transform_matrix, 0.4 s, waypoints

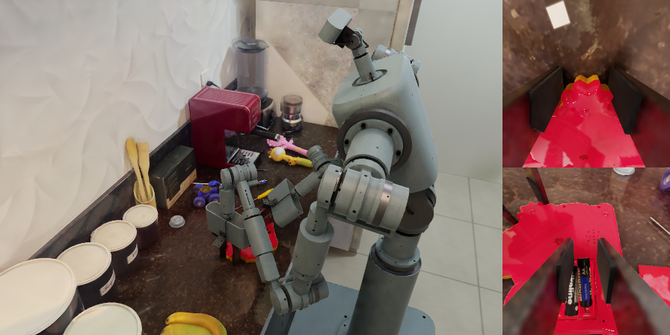R 324 90 48, 64 36 -68, 49 -87 0, 25. L 358 216 15, 0 0 -100, 95 -30 0, 48. Camera -27 995 948, 31 -77 -56, -93 -37 0
right matrix: 0.591 0.486 0.644 0.324 0.332 -0.874 0.355 0.090 0.735 0.004 -0.678 0.048; gripper: 0.025
left matrix: 0.303 0.953 -0.005 0.358 0.953 -0.303 0.000 0.216 -0.001 -0.005 -1.000 0.015; gripper: 0.048

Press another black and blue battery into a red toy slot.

right matrix: 0.591 0.486 0.644 0.325 0.332 -0.874 0.355 0.086 0.735 0.004 -0.678 0.048; gripper: 0.015
left matrix: 0.295 0.955 -0.003 0.360 0.955 -0.295 0.000 0.217 -0.001 -0.002 -1.000 0.016; gripper: 0.003
